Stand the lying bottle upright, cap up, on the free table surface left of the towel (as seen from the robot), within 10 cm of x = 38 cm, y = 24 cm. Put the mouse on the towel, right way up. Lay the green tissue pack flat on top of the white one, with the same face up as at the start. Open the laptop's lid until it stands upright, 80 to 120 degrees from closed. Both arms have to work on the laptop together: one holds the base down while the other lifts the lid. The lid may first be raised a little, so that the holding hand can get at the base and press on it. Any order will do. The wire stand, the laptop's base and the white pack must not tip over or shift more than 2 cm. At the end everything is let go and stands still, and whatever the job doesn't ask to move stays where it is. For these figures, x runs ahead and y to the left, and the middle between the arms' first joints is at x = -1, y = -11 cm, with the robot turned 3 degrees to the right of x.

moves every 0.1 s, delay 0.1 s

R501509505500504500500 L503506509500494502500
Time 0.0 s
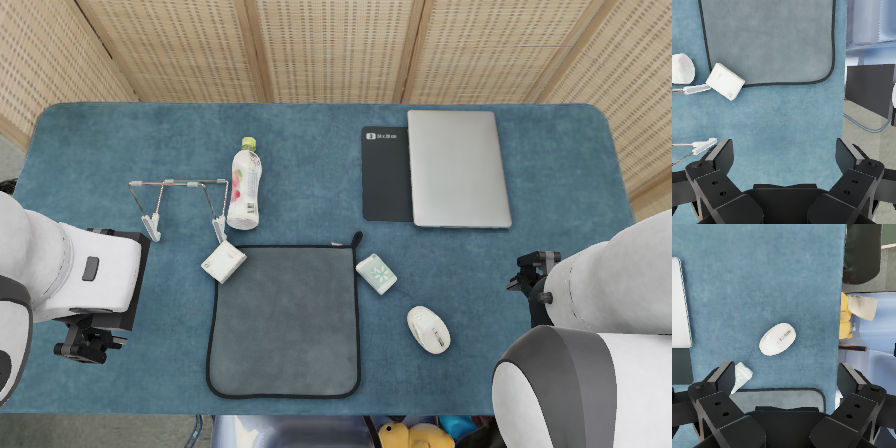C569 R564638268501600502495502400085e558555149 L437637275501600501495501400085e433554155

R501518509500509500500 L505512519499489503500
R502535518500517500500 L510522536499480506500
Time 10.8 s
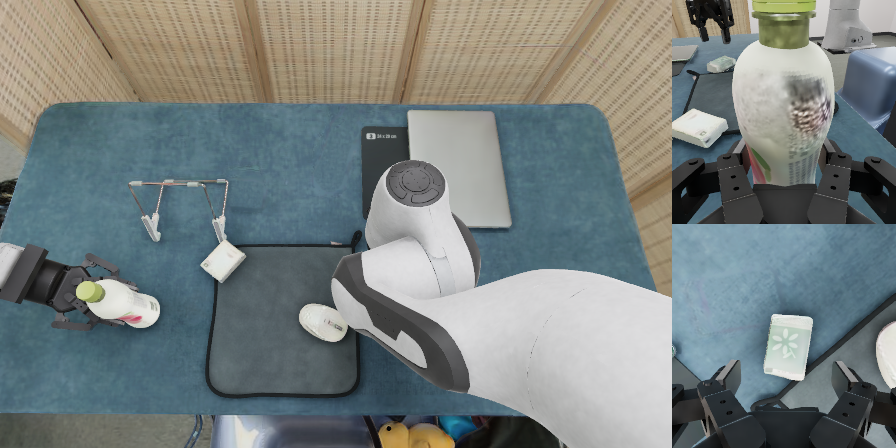C569 R528693304500600499432499427076e556554220 L412692284591533476475500403052e397576241

R499521500501506500500 L500503500500500501533
R499533500501508500500 L500503500500500501533
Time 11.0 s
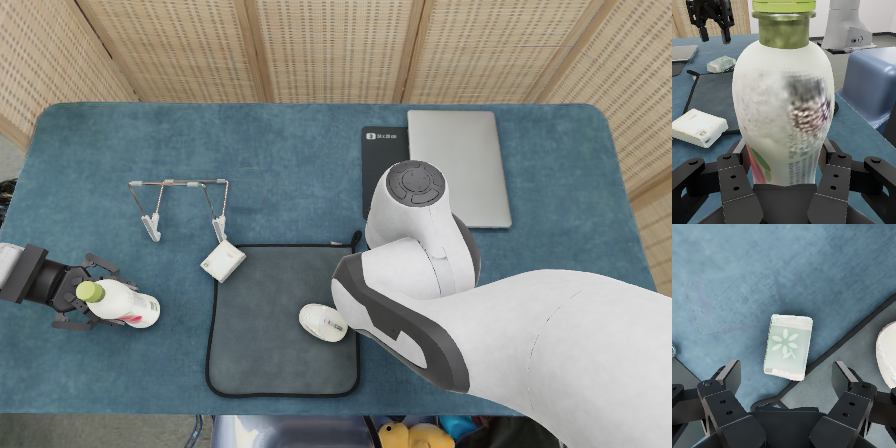C569 R528693303500600499431499428076e556554220 L412692284591533476475500403060e397576242

R498543501501509500500 L501501500500500502525
R498544503501507499500 L501497500500499502515
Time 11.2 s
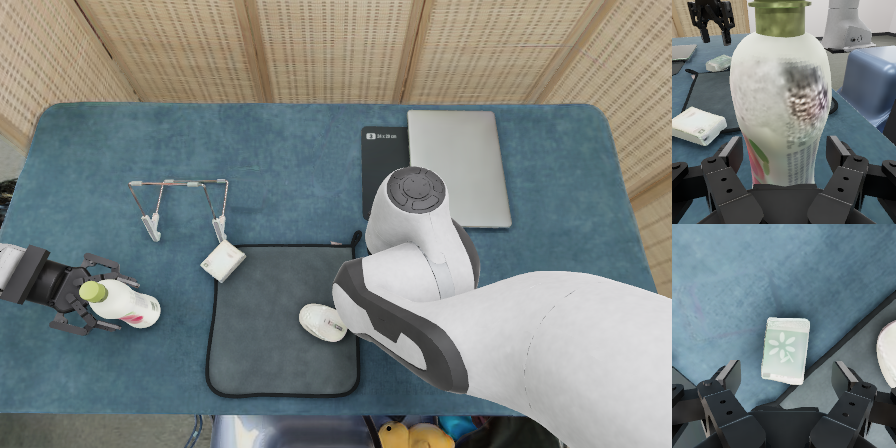C569 R528696302499600499429499430076e556555222 L412693283591533476475500403075e397577242

R498541504500505499500 L501494500500500502506
R498536506501503499500 L492490503
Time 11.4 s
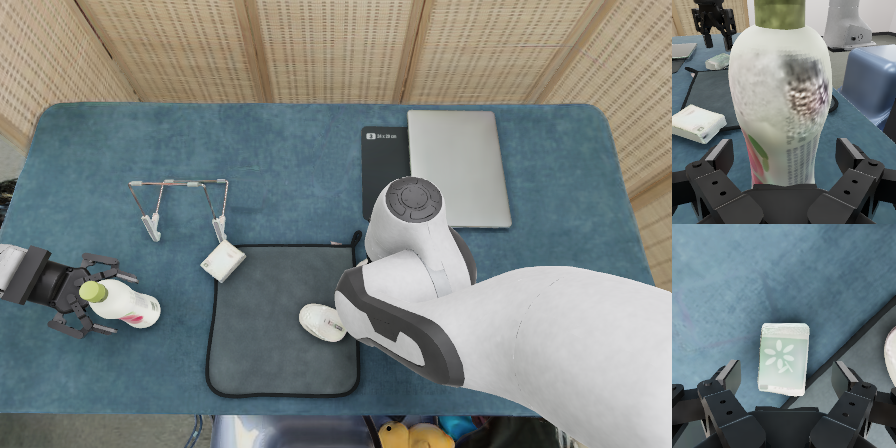C569 R528703301499600499426498433076e556557226 L412694283591533476475500403085e397577242

R498532508 L482486505
R499523510 L469481508
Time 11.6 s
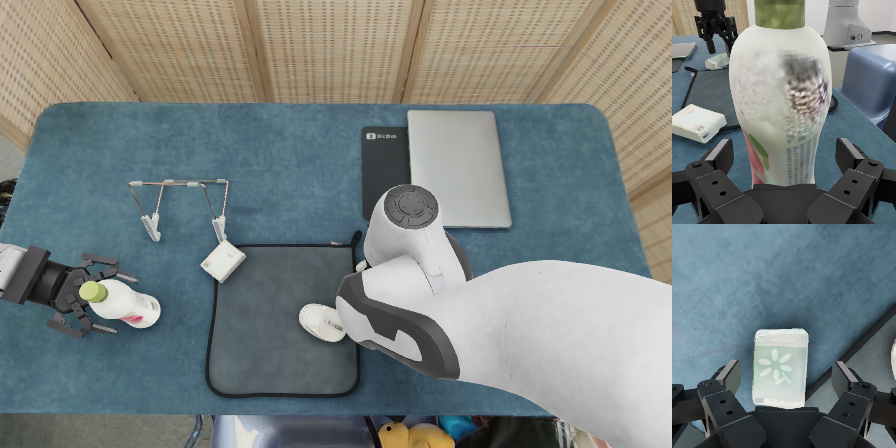C569 R528706301499600499425498433076e556559228 L410693284591534476474501403085e396577242

R498517510 L459476510
R498511510 L461477508
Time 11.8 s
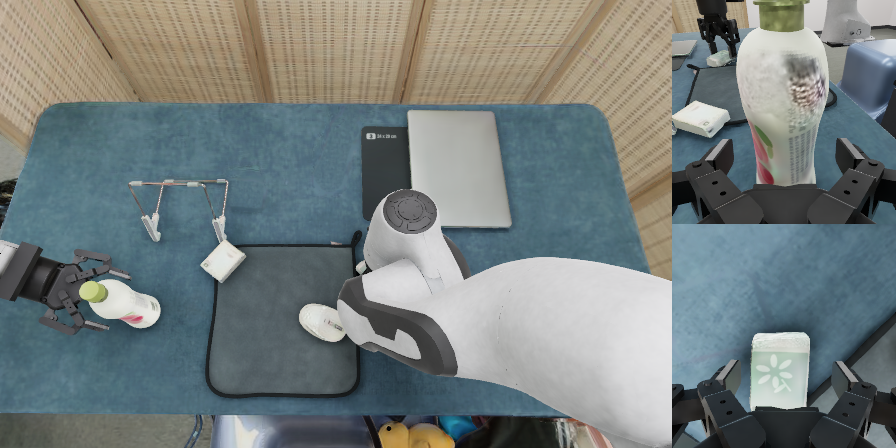C569 R528708301499600499425498434076e556560230 L405692286590536476474502403085e395578241

R498509511 L467479507497499499500
R498507511501501498466 L481485504497499498500
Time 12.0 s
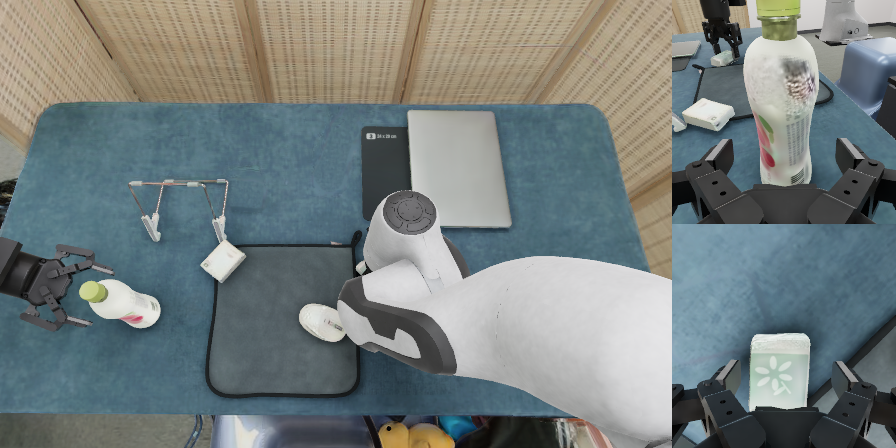C569 R528708301499600499425498434076e556560230 L399689287590536477475503403085e393579241

R498505510501501498466 L492488502496499498500
R498505508501501499469 L499490501496500498500
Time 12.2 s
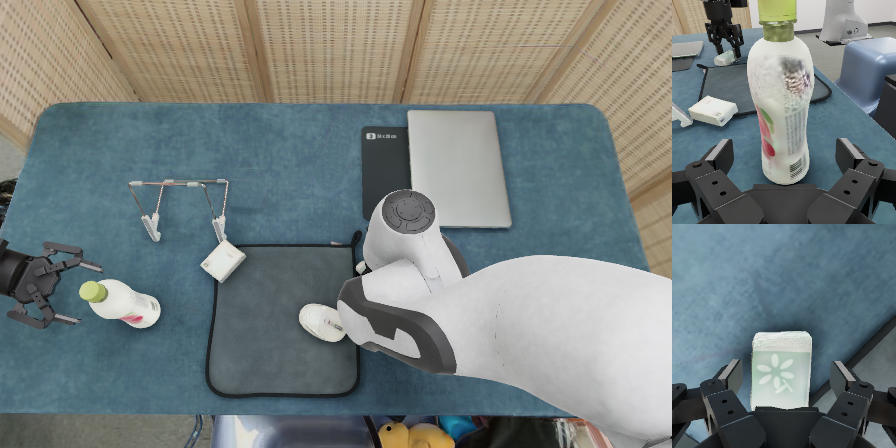C569 R528708302500600499425499434064e555560231 L397689288591536478475503403085e392580241

R499505505500501500478 L502490500496500499500
R500504504500500500487 L502489499496500499500
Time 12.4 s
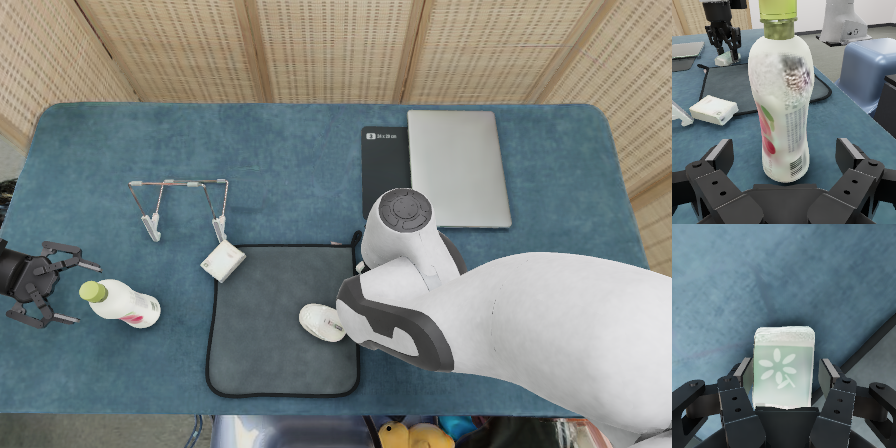C569 R527709303500600500425500434046e555561231 L397689288591535477475503403085e392580241

R501504503 L502489499496500499500
R500492502 L502490500
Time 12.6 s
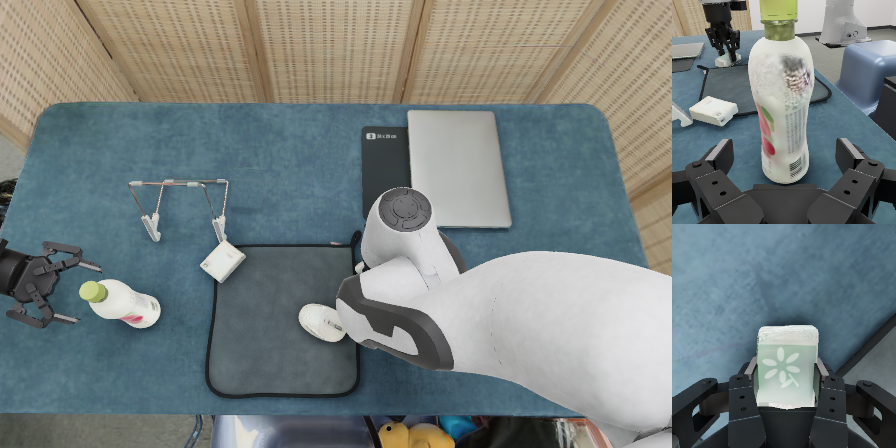C569 R527709303500600500425500434042e555561231 L397688287591534477475502403085e392580241

R500479502 L501493500
R493459502500496500500 L501495500
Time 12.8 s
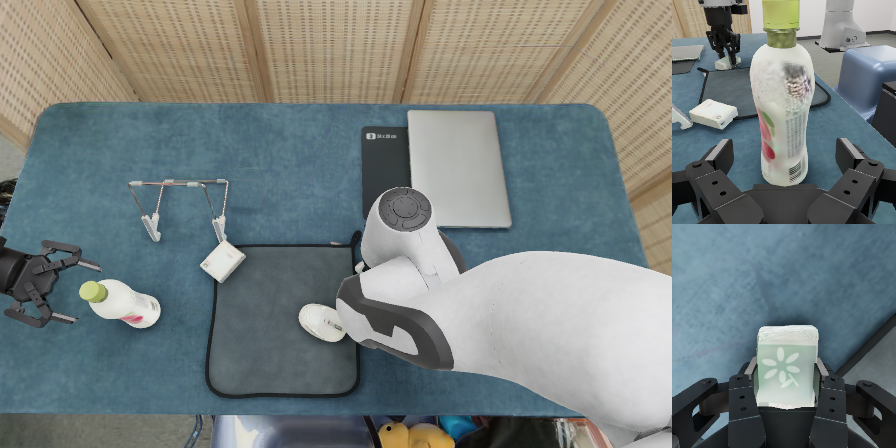C569 R527708303500600500425500434042e555561231 L397687288591533476475500403085e392580241

R486440500499491499500 L501497499
R470444498499481499500 L501498499
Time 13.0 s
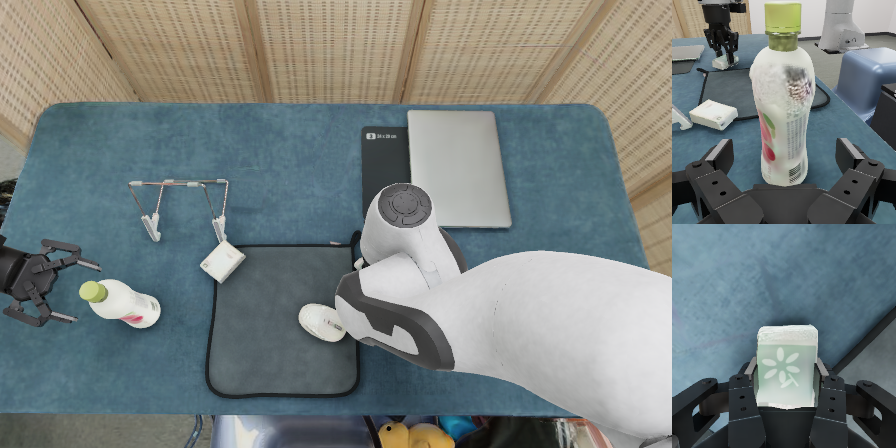C569 R526703305500600501426501432042e555559228 L397687288591533476475500403085e392580242

R457456497499472499500 L501498499
R449475495498466500500 L501498499
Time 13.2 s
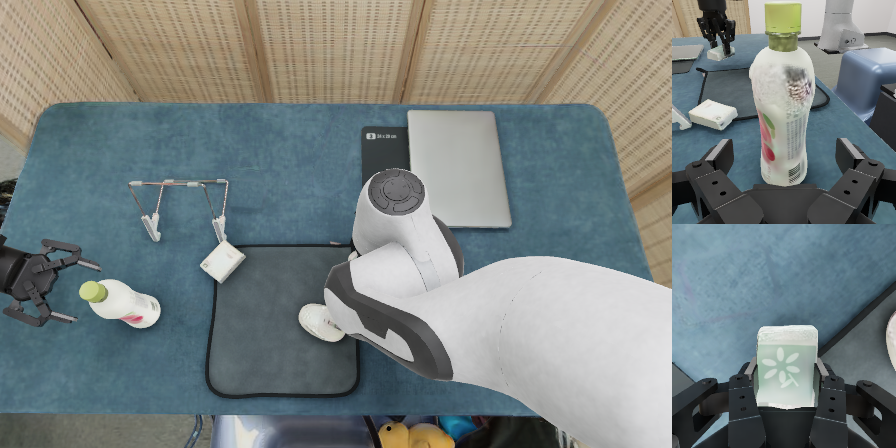C569 R520695306501600503435502424042e554557224 L397687288591534476474499403085e392580242

R445490495497464500500 L501498499
R445499497496463500500
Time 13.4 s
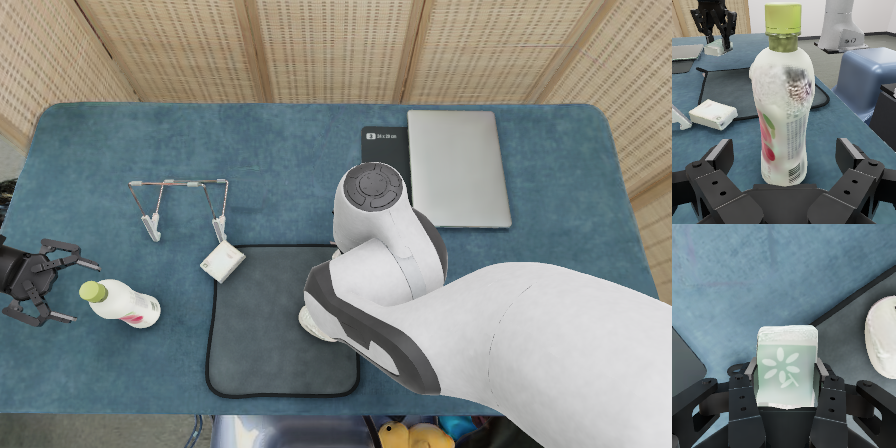C569 R511692306500600503449503414042e552556223 L397687288591534476475499403085e392580242

R446502501496462499500 L502500499
R445504504497461498500 L502500499
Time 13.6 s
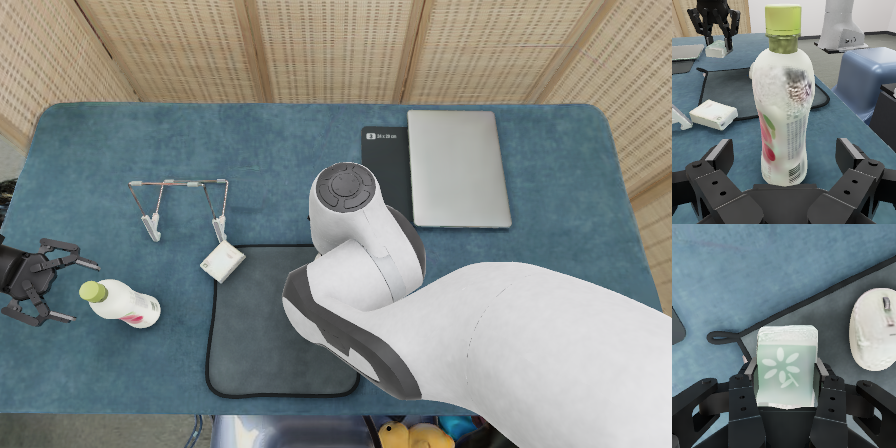C569 R503692305499600503466502406042e550557225 L397686288591534476475500403085e392580241

R445505506497461498500 L502501499
R444504506497461499500
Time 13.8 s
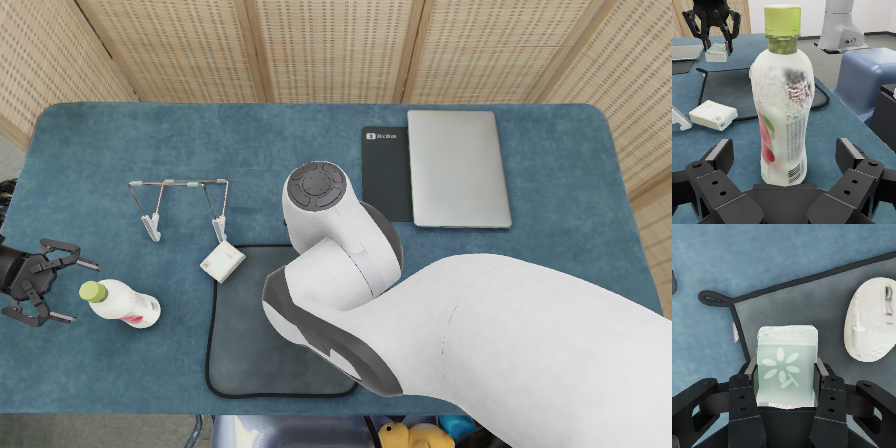C569 R494692306500600503484502401042e549559227 L397686287591534476475499403085e392580241

R443504506497461499500
R443503507497461499500
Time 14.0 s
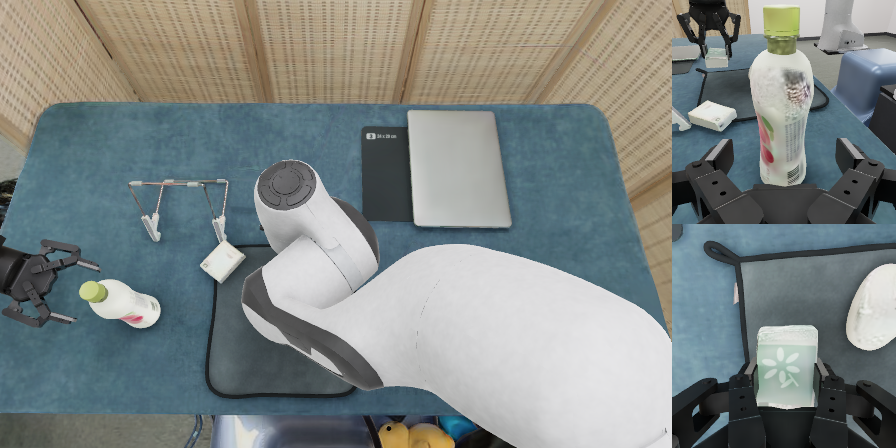C569 R486693306499600502503502400042e546561230 L397686287591533476475499403085e392580241

R443503507497461498500
R443503508498461498500
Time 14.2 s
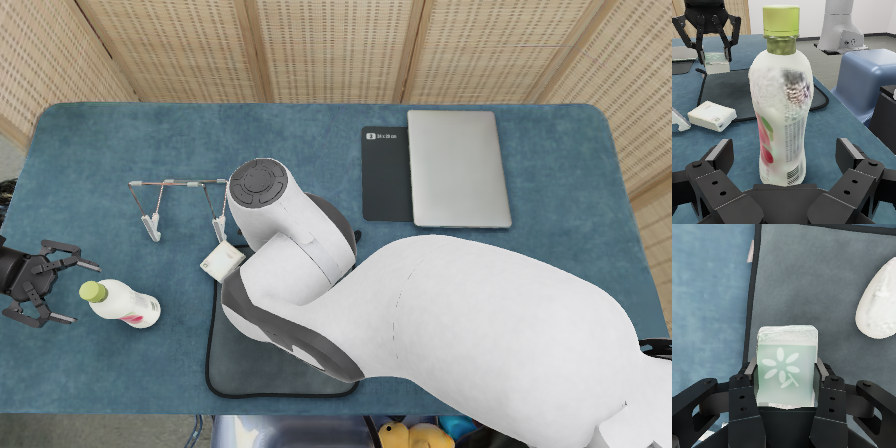C569 R479693306499600502517502402042e545564233 L397686287591533476475499403085e392580241

R443503508498461498500
R443503508498462498500
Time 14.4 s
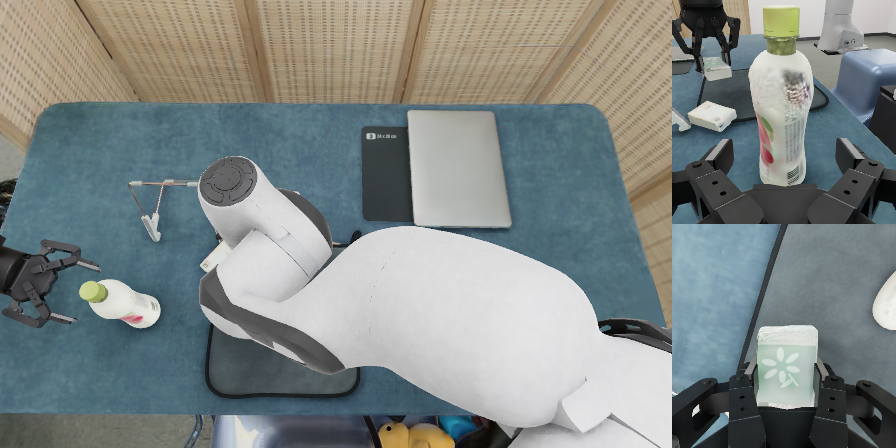C569 R469693307499600502540502408042e541568237 L397686287591533476475499403085e392580241

R443503508497462498500
R449506508497466499500
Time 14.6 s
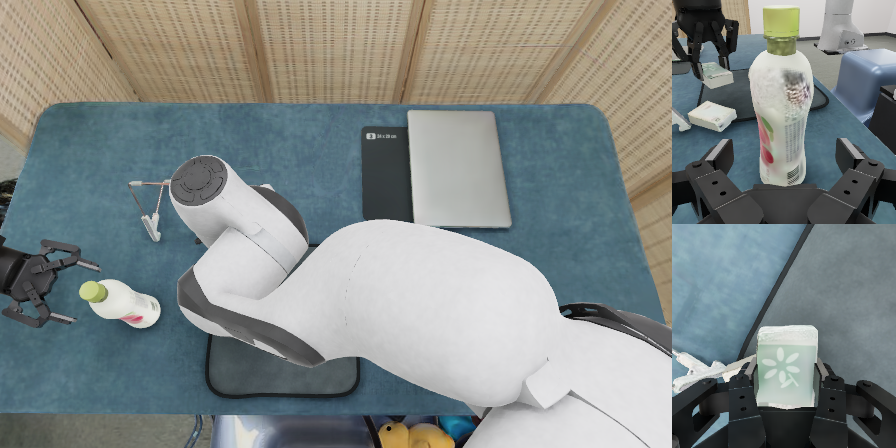C569 R460693308500600502557502418042e538571240 L397686287591533476475499403085e392580241

R455508508497470499500
R469516508498478499500
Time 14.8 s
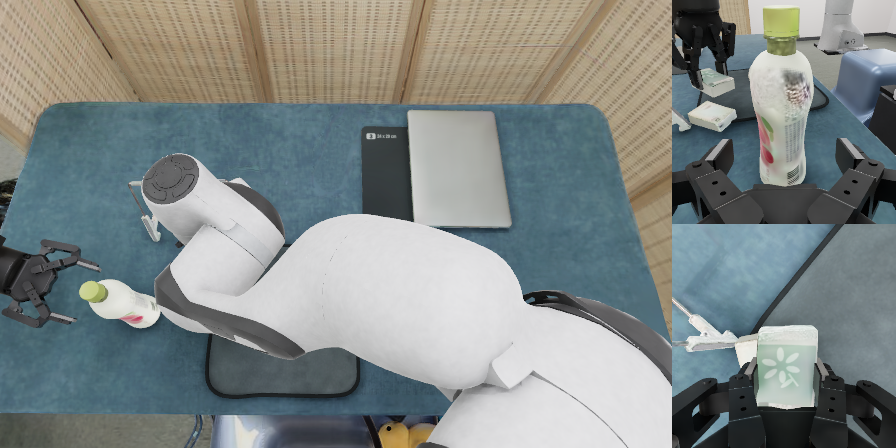C569 R453694308499600502569502427042e535575242 L397686287591533476475499403085e392580241

R479522507498485499500
R489526505498491499500
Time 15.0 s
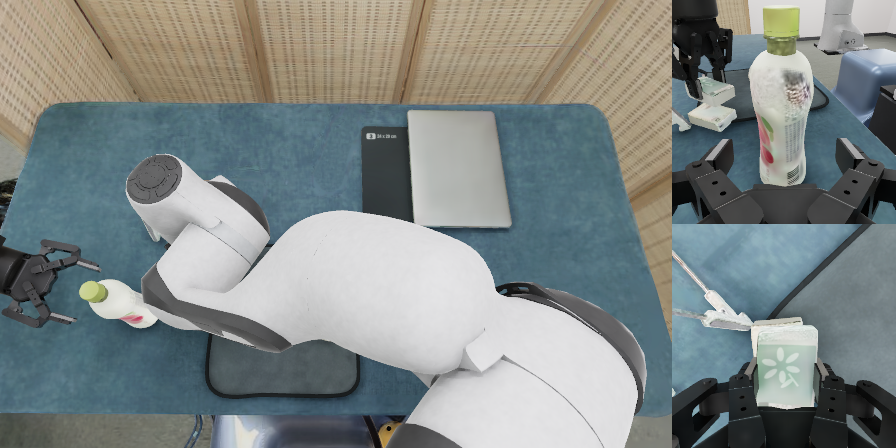C569 R449697309499600502574502433042e533579244 L397686287591534476475499403085e392580241

R496527504498494498500
R498518505499496499500
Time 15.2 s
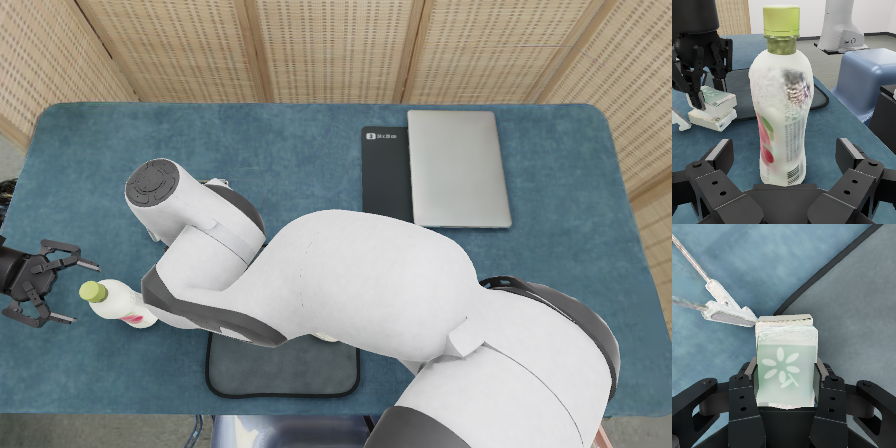C569 R448702309500600500576501435042e532582246 L397686287591534476475499403085e392580241

R498508505500497499500
R498502505500497500500
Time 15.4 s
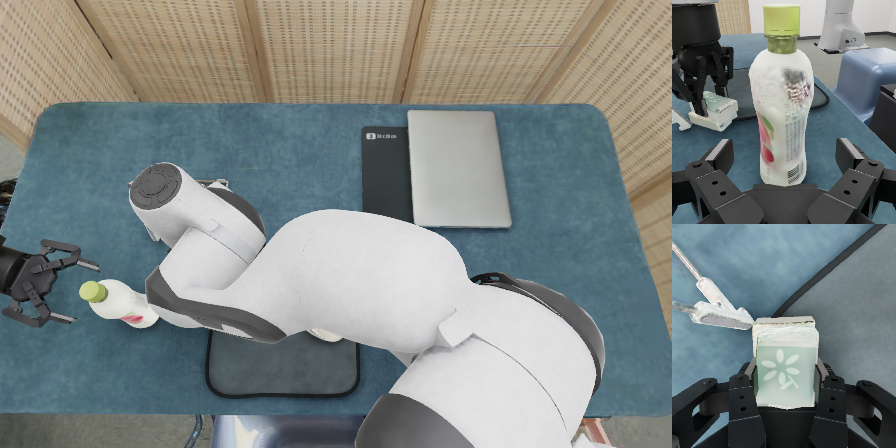C569 R448704309500600500576500435042e532583247 L397686287591534476475499403085e392580241

R499501504500497500500
R499502504500497499500
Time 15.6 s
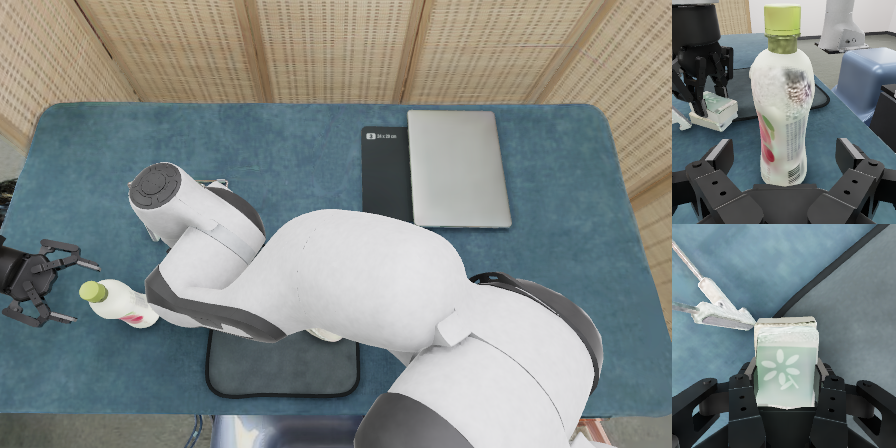C569 R448704309500600500576500435042e532583247 L397686287591534476475499403085e392580241

R499502503
R500502503
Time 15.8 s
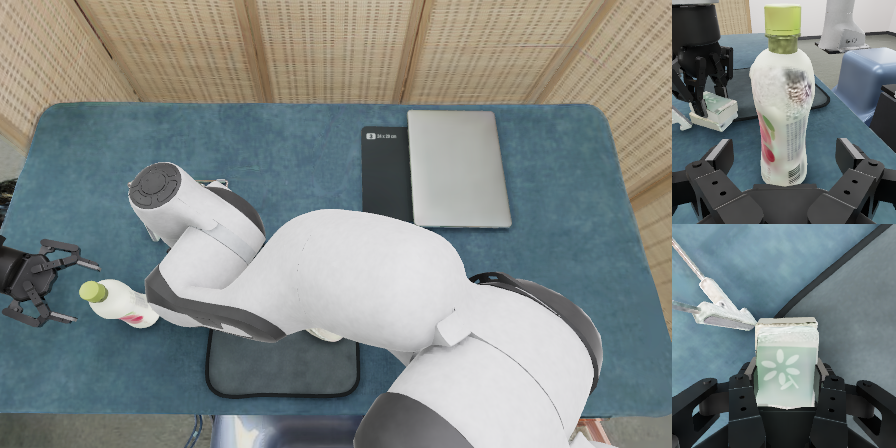C569 R448704310500600501577500436042e532584247 L397686287591534476475500403085e392580241

R500501502
hold
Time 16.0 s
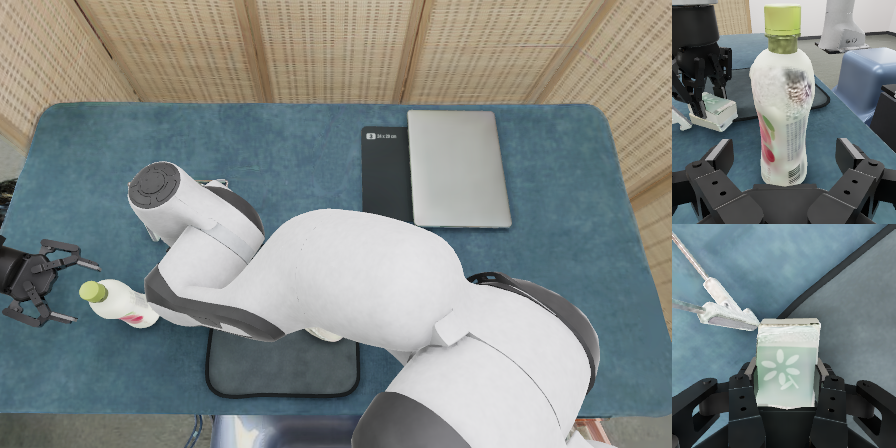C569 R447704310500600501578501437042e531584247 L397687287591534476475500403085e392580241

hold
hold
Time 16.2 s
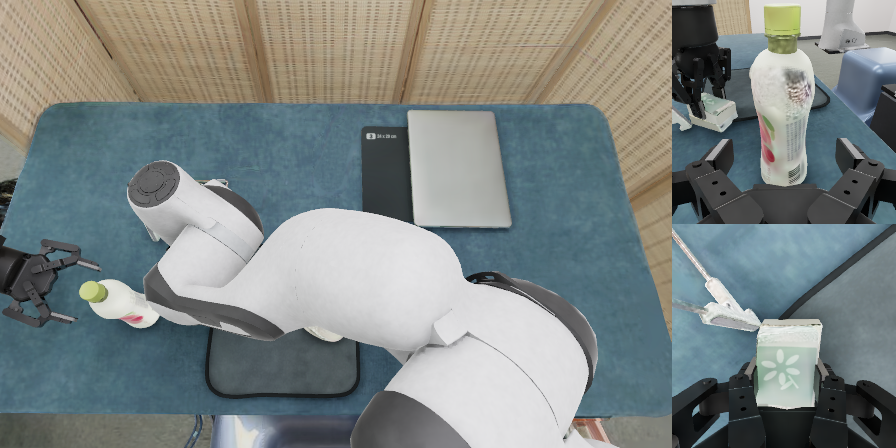C569 R447704310500600501578500437042e531584248 L397687287591534476475500403085e392580241

hold
R502501499
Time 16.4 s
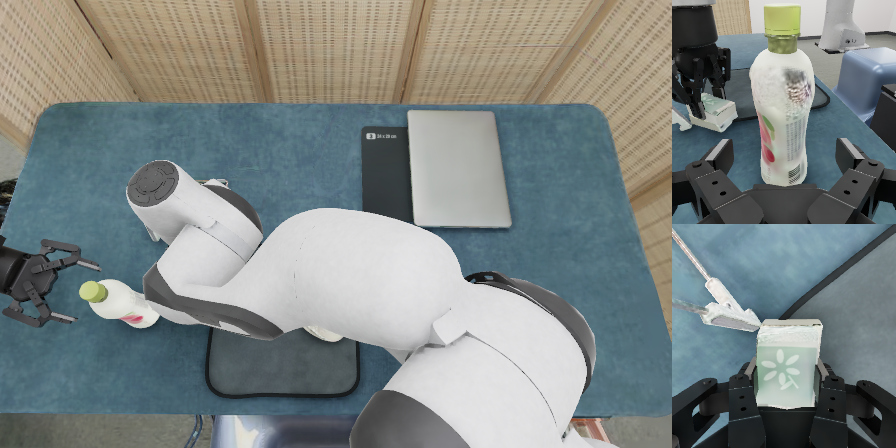C569 R447704310500600500578500437042e531584248 L397687287591534476475500403085e392580241

R502501499
R502501499
R502500499
hold
R502500499500500500519 L500487500
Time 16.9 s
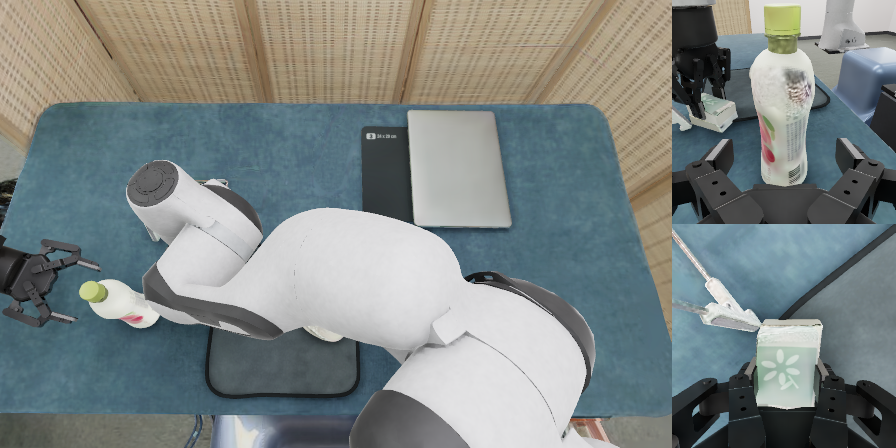C569 R447704310500600500578500437042e531584248 L397687287591534476475500403085e392580241

R502499499500500500519 L500475500500499501500
R501499499500500500516 L500451500
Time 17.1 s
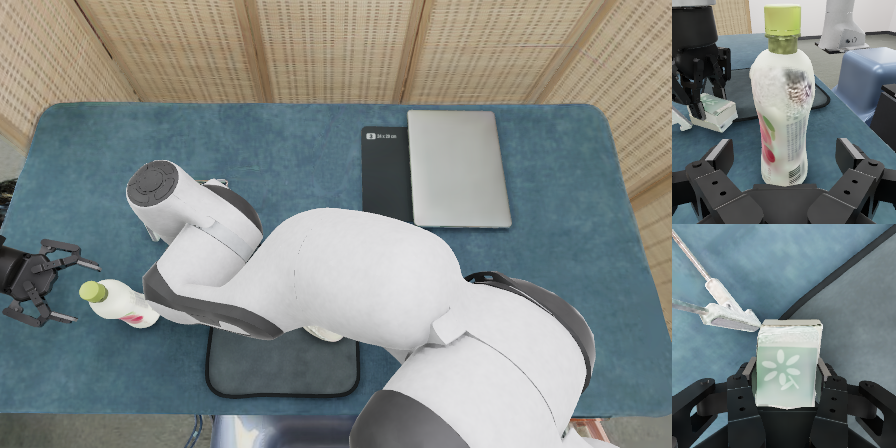C569 R448704310501600500578500437053e531585248 L397686288591534477475500403085e393579241

R500497498500500501508 L500429498
R498481498 L504411499499498501500
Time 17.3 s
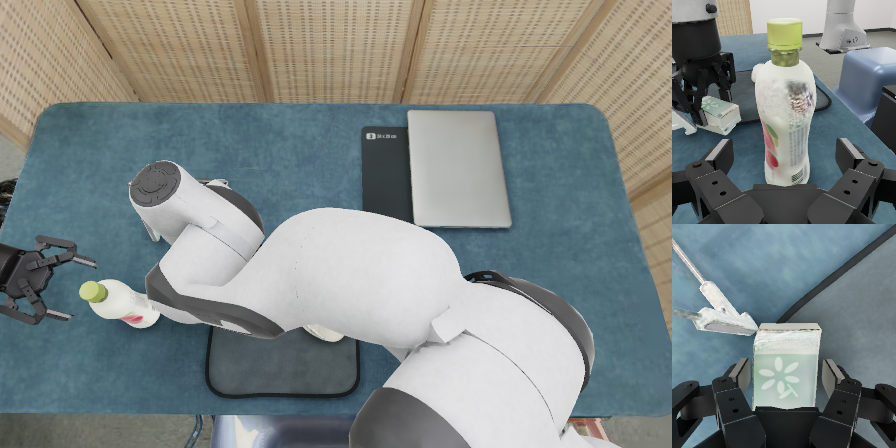C569 R448705310501600500578499437061e531585248 L397679289591535477475502403085e395575238

R498467499 L507403501498497502500
R511451506501497497500 L522410512498496503460
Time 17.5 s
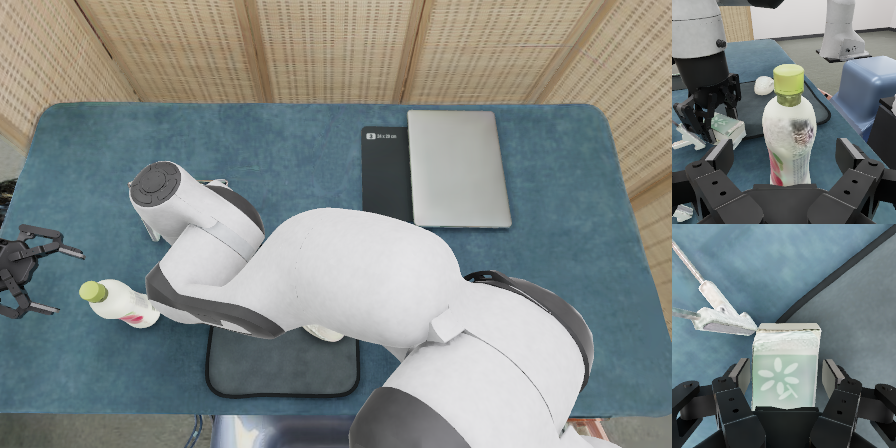C569 R448705310501600500578499437061e531584248 L397669290591536478475502403085e397571236

R525438512501494493500 L535420521497495503460
R547442524503489487500 L553445534497496503460
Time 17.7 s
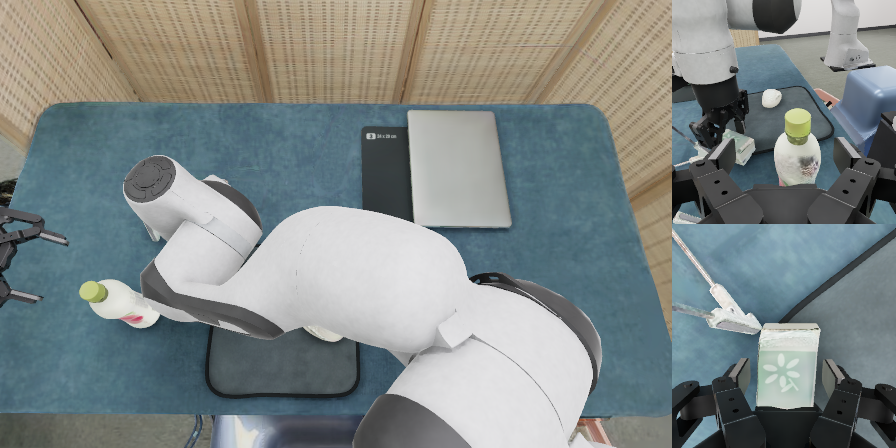C569 R450698312504600501579498439061e532581246 L400653294590539481479503402072e403564230

R562450532504485483500 L566466542496496503460
R572462537505482479500 L571489548496496503460
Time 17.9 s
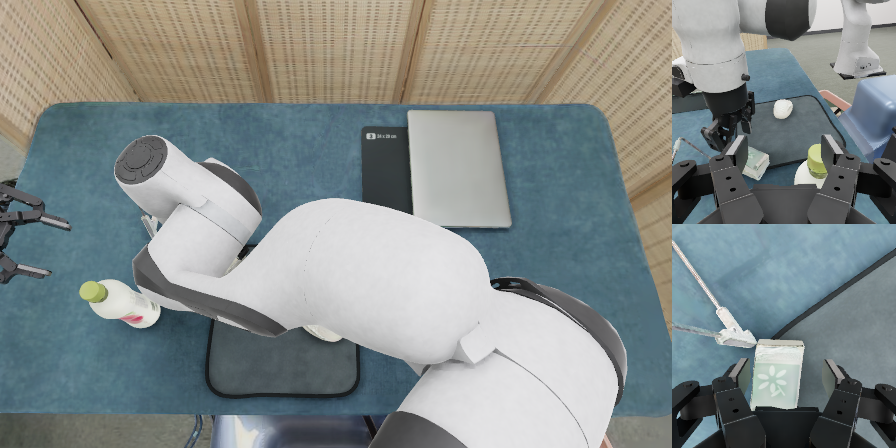C569 R458690317512599504583492445061e534578244 L409645300590540483480503402052e407560228

R576471540505481478500 L571504552496495504460
R576476541505480477500 L568514552497495504460
